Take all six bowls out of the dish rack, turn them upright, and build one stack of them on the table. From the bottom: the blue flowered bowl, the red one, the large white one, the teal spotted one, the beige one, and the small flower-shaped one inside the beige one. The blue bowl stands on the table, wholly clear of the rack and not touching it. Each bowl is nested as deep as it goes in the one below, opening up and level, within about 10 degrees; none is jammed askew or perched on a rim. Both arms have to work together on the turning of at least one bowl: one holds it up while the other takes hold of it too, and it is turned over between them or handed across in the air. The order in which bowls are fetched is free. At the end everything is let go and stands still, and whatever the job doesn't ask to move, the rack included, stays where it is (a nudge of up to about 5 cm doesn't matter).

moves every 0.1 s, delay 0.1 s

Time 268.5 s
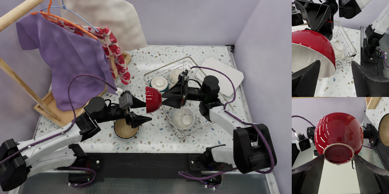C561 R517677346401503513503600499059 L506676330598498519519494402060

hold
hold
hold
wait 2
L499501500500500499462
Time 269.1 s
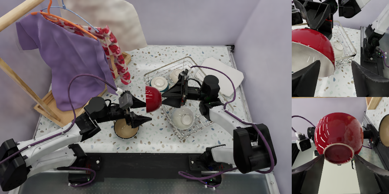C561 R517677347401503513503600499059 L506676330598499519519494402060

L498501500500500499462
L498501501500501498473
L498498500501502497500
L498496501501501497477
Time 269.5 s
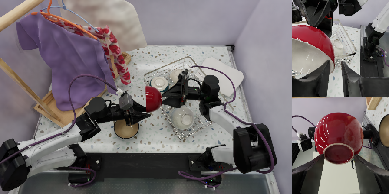C561 R517677347401503513503600499059 L505677330598500519519494402022

L499494500502502497477
L500494498501502497487
L501496496500503498500
L501495496500503498500
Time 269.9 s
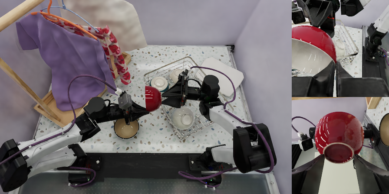C561 R517677347401503513503600496058 L505677331598499520520495402004

L501495496500503498500
R500499499502500500514 L501496496500503498497
R500499500502500500510 L501496497500502498497
R500499500502500500509 L501496497
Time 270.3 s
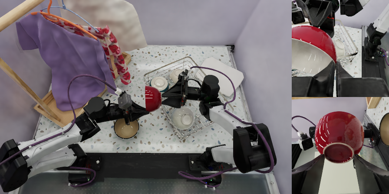C561 R517677346401503513503600497063 L504678330598499519519494402004

L501493499502501498497
L501494499503501498497
L501494499503501498497
R503500501500501500517 L500495499503501500497
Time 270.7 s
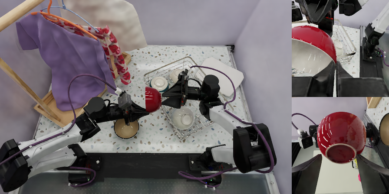C561 R517677346401503512503600499068 L504678330598499519519492402004

R507500501499501500517 L499497498504501503497
R517501500499502498513 L495501498504502509497
R527503499499503495500 L491504500505501514497
R529509494500506489500 L486503500507502520497
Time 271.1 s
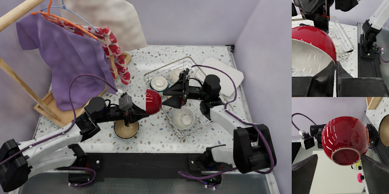C561 R519676347401503514503600501084 L504680328599503514515492401004

R526516489499507483500 L482503499509502523497
R521526483496508478500 L480505499510503526497
R520536482493511475500 L478511497509503528497
R522542483491513474500 L476516495508504530497
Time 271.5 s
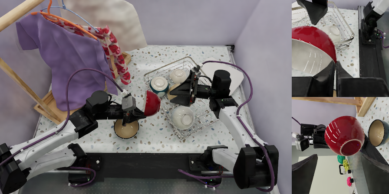C561 R526673346404514523517598512084 L501681327597521510510500401004

R523543481491514473500 L475520495508504532497
R524540483492515473500 L474523496508503533497
R524537483493515472500 L474524495508503534497
R525536484494516472500 L472523495508503534497
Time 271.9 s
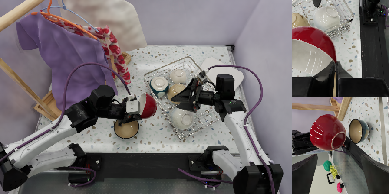C561 R532680343414535536541591509084 L496685325590544506503508400004

R525535484494516472500 L470520497509503534497
R525535484495515473500 L469518498509504533497
R525533484495516473500 L468517498510504533497
R527533486496516473500 L467517497510504533497
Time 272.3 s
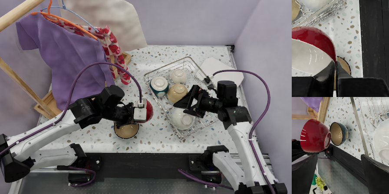C561 R537685339430553548563578505084 L492690323575567504494512401004

R528532486496517472500 L465516497510504534497
R530531488496519472500 L464514498510504534497
R531531489496520472500 L463513500510504534497
R532530491497521473500 L462512500510504535497
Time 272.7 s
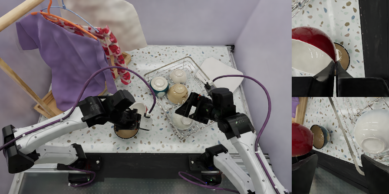C561 R541690334450566556580560501084 L487695320555584504484515402004

R534528493498522474500 L461511500510504535497
R533526495498521477500 L461510500510504534497
R532524497498520480500 L462507501510504531497
R528521499497517485500 L465502503509503525497
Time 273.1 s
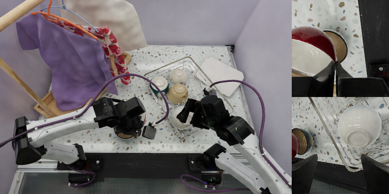C561 R545694332470572562590543494084 L482701318532595505474514404004

R524519500497514488500 L468499505508502522497
R520519499497511490500 L470498506508501520497
R516519498496508491500 L472497505508502519497
R513520497495506492500 L473499504507502517497
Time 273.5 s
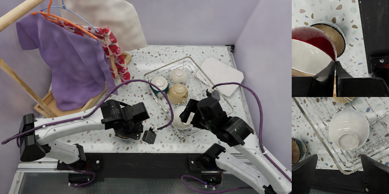C561 R549695332480572567592537487084 L479703317520598507470513406004

R513521497495506493500 L473499504506501516497
R512521496494505493500 L474498505506500514497
R511521496494505493500 L474500505506500514497
R511522495494504494500 L474499505505500513497
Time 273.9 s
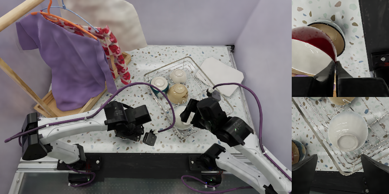C561 R549695333482571568592536486084 L479704317516598509468514406004

R511522495494504494500 L474499505505500513497
R511521495494504494500 L474499505505500513497
R509518495495504494500 L474499504505500513497
R507512497496503496500 L474499504505500513497
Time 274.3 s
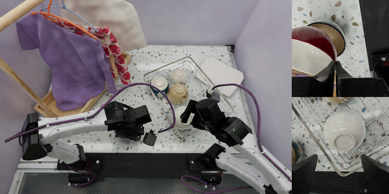C561 R550698332485574566593534483084 L479704317516598509467514406004

R505507498498502497500 L474499504504500513497
R503504499 L475499504504500512497
L477499502503500511497
L482499501502500508497
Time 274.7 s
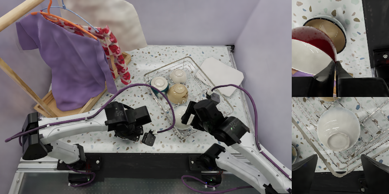C561 R552700332489576564593530480084 L476704318512599512467515407004

L486499500501500506497
L491500499500500504497
L495500499
L498500499
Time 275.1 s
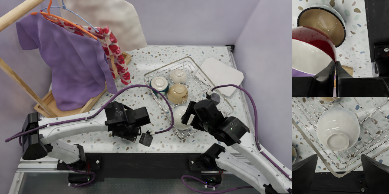C561 R552700332489576564593530480084 L472704319506599514466515407004

hold
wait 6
R498502502 L502504499
R497506504 L502507499
R495511508500499501500 L503514499501500501497
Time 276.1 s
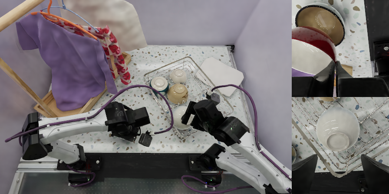C561 R552701332489576564593530480084 L472704319504599514466514407004

R493514513 L506519500
R491513515501499503500 L508523501
R489511514501498503500 L508526503502499499497
R489505511501497504500 L508519504503498498497
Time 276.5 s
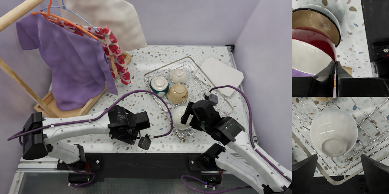C561 R553706334492577563593528478084 L471710317501599513464512407004

R489502509502497504500 L509517504503498498497
R491501508501497504500 L510515504503498497497
R491502506501497503500 L508516504502498497497
R493501505501497502500 L506512504502498498497
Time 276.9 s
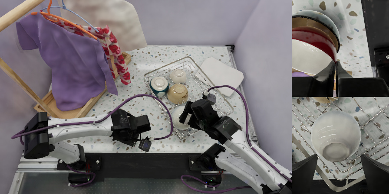C561 R551708336490576564593530479084 L471715317501599513464513408004

R493500504501497502500 L506510504502498497497
R493499503501498502500 L507509504502498497497
R494499503500498502500 L506510504502498498497
R494499503 L505508504502498498497
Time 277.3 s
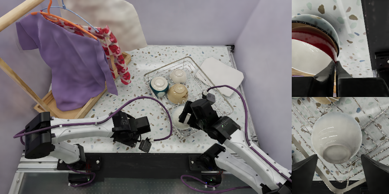C561 R551709336490576564593530479084 L471718317502599514464513408004

R495499503 L506508504502498498497
R495499502 L505509504502498498497
R497498502 L505507504501498498497
R498498501 L505506503501498499497
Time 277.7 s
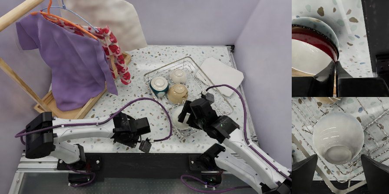C561 R550709337488576564593531480084 L471721317502599514464514408004

L505503503501498499497
L505502503501498499497
L504501503501498498497
L504501503502498498497
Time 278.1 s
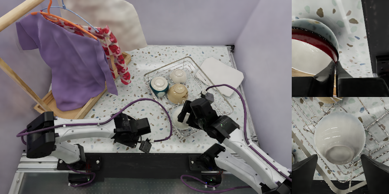C561 R549709337487576564593531481084 L472721317502599514464513408004

L504501503501498498497
L502501502
L501501502
hold
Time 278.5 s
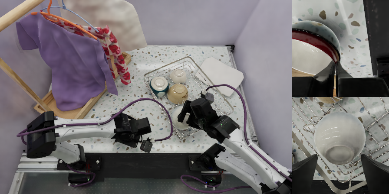C561 R549709337487576564593531481084 L473722318504599515465515408004

hold
hold
hold
R500499500500500500482 L499500500500500500516
R500499501500500500482 L499500500500500500516
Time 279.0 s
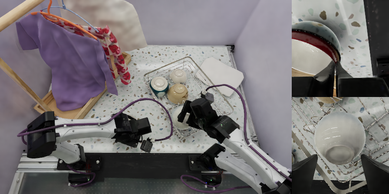C561 R549709337487576564593531481082 L473722318503599515465515408004

R501499501500500500481 L499500500500500500514
R501499501500500500493
R500499501501500500489 L499499497
R499499500501499500493 L499498497
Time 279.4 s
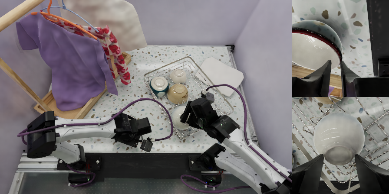C561 R550709337488576564593531480060 L473722319503599516465517408018

R499499500500499501490 L499490496
R499500500500500500493 L499481495
R499500500500499500460 L501473495498499497500
R499500500500500500460 L504465496498499493500
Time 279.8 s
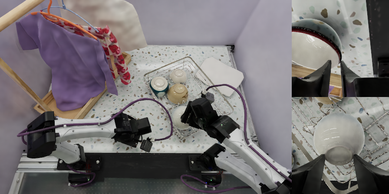C561 R550709337488576564593531480056 L473721319503599516465516408018

R500499500500500500460 L508464498496497486500
R499498499 L510467499495497482500
R500495499 L513470500493496478540
R501492498 L517472500492497475540
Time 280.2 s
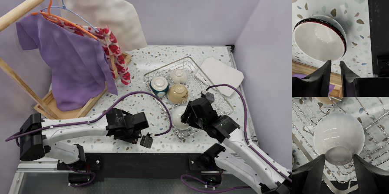C561 R550709337488576564593531480056 L474712320513598516471520407024

R501481498 L524472501492498471530
R501471499 L528472501492498469500
R499458501 L529474501493499470500
R498451502502500502490 L528477499493500471500
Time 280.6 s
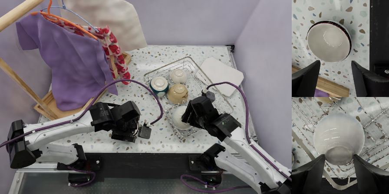C561 R550705336489578562593529480056 L478705322535593514483521404060

R499459501 L524483498494502476500
R499462500500499504490 L524481498494501475500
R497465499498497506490 L526478500494500472500
R494467501497495511490 L528474501493499469500
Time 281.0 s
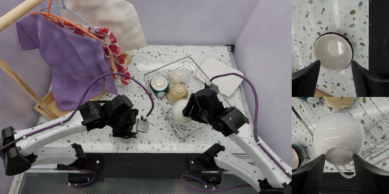C561 R549692337486576563593532481056 L482702323553584511490520402060

R489470503498492515490 L530470502493499467500
R484480503497488520490 L532467501494500465500
R478486502497485523490 L533466501494500465500
R474486503498483526490 L532464501495500464500
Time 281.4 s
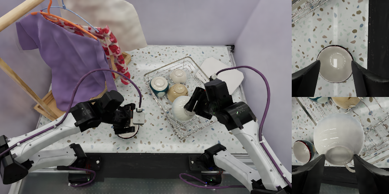C561 R549686339476577559589542481056 L487697325572569511501515401060

R469484504500481529490 L532461502495500464500
R468484505500480530490 L532459503496500464500
R468487505500480531490 L531457504496500464500
R468487504500480531490 L530455504497500463500
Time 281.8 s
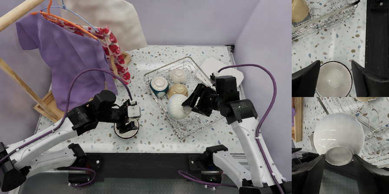C561 R545684341453572552578561487056 L493693326587548513510508401060

R468485503500480531490 L528453504498500463500
R469483502501480532490 L526452504499500464500
R470481501501480533490 L524451503500500466500
R472482500500481533490 L519454503501500470500
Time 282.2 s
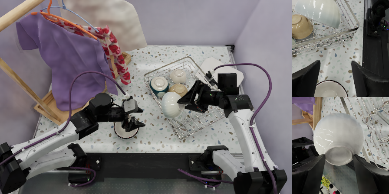C561 R539684344431559542562578493056 L500687328596524516517498401060

R473480499500481533490 L516460502501501475500
R475478499499481534490 L511468500502502481500
R477477498498482534490 L508474499503502486500
R478476497498482533490 L505479498503502490500
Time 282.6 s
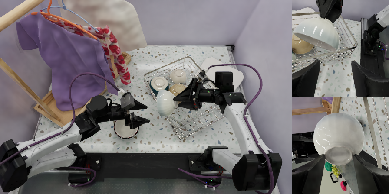C561 R532683346414540531542591497056 L504681330598506518518493402060

R480476495498483532490 L504484497503502493500
R480476493499483528490 L503489497503502495500
R480477491500484524490 L502492498502502496500
R480477489502486518490 L502493498502502497500
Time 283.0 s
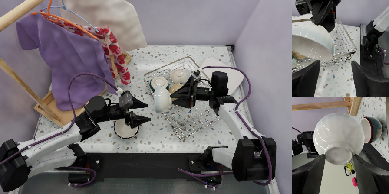C561 R527682349404518523518598496056 L505678330598501518518493402060

R482480488502489513490 L502494498502502498500
R487482488503491508490 L502496497502502499500
R489487489502493505490 L501497498
R491493490500495503490 L501498498
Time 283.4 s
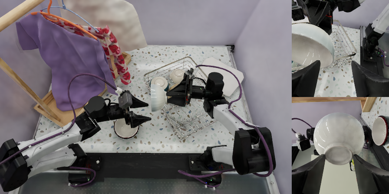C561 R522678349402507516506600499056 L505676330598499518518494402060

R490497491499496502490 L501499498
R491499492498497502490
R491501495
R491502496
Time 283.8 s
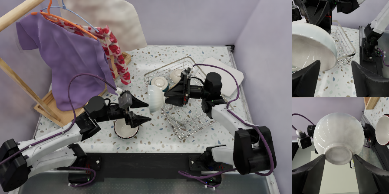C561 R519676347401505513505600501056 L505676330599498517517494402060

R492502497
R495502497
R498502497
R499503498
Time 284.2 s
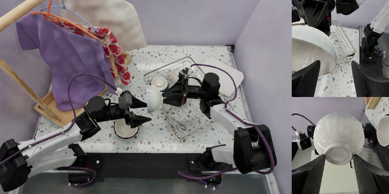C561 R517676347401504512504600501055 L505676329599498517517494402060

R499503497
R499503497
R499502497
R499500498
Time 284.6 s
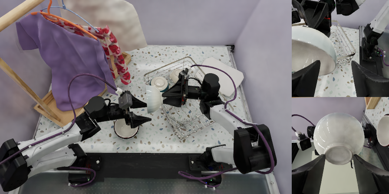C561 R517677347401504512504600499055 L505676329599498517517494402060

hold
hold
hold
hold
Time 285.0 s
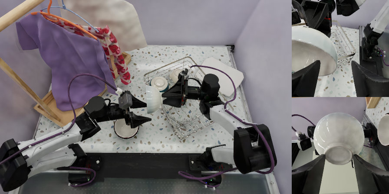C561 R517677346401504512504600499055 L505676329599498517517494402060

L500499500500500499462
L501500500500499499462
L502500499500499499473
L503501499
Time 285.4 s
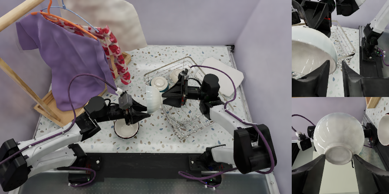C561 R517677346401504512504600498055 L505676329599499516516494401023

L501501501500498499477
L500500503500497499477
L499499503500497498487
hold
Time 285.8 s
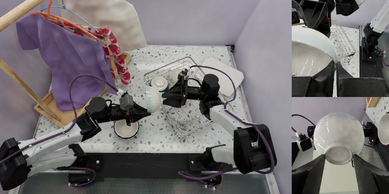C561 R517677346401504511504600498055 L506677329599499517517495402005

L499499501500499498496
L500499500500499498496
R500500500500500500514
R500500500500500500510
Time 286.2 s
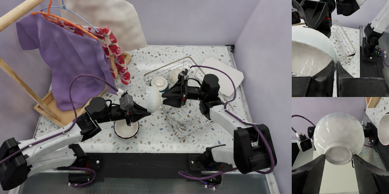C561 R517677346401504512504600498055 L506677329598499518518495402005

R500500500500500500509
L500498499
L500498499
L500498499
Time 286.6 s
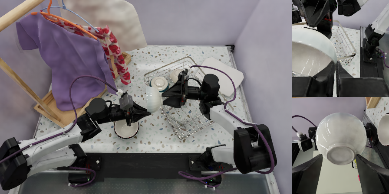C561 R517677346401504512504600498065 L506677329598498519519493402004

R504500500500500500520 L499499499502501502496
R508500500500500500520 L497500498502502504496
R516501503501500498514 L493504497503503510496
R524502504501500496500 L490504496504504515496
